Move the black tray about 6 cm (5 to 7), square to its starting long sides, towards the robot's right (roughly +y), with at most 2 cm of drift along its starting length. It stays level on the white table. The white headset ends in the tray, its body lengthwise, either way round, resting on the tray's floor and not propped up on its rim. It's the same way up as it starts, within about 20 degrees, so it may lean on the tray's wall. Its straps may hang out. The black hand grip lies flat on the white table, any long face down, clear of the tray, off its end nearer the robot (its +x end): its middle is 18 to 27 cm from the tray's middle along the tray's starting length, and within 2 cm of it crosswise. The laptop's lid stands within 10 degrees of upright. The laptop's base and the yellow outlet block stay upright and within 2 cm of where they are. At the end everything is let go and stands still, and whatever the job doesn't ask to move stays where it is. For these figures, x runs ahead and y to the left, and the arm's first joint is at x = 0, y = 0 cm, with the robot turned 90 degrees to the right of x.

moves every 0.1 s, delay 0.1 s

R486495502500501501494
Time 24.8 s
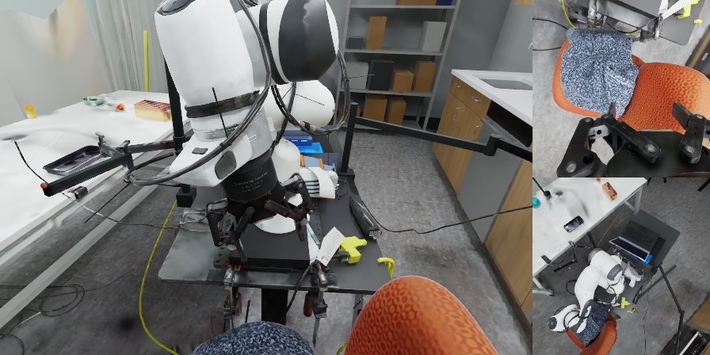C529 R505583340526597501594474520088e505473448

R472491504500502502494
R459486506500502503500
R451482508500502503495
R449478509501501503495
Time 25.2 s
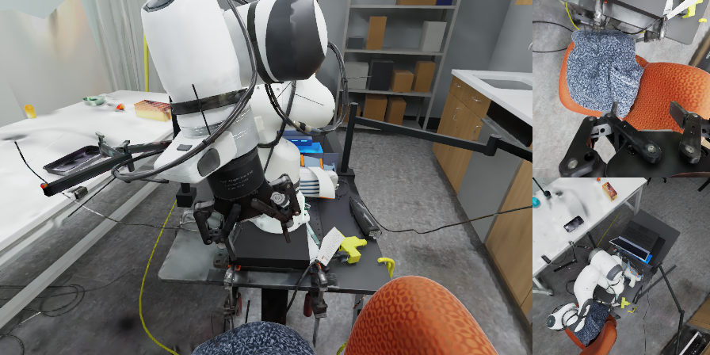C529 R499582340524597500595476517081e505473449

R450477510501501503500
R451477510501501503494
R451478510501501503494
R452478510501500503500
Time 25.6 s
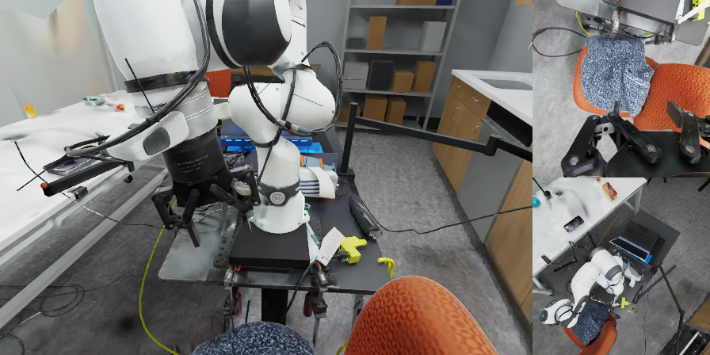C529 R484577342521598500597479514073e505473450

R451478510501500503495
R450479510501500503495
R450480510502501503500
R450481510502501503494
